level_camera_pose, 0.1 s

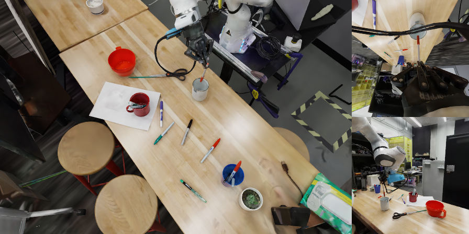R 118 722 602, 37 71 -60, 85 0 53, 6. Camera 962, 0 89 46, 100 0 0
R530680401537571440585500553006

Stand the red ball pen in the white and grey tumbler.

R530686401538571440585500553000
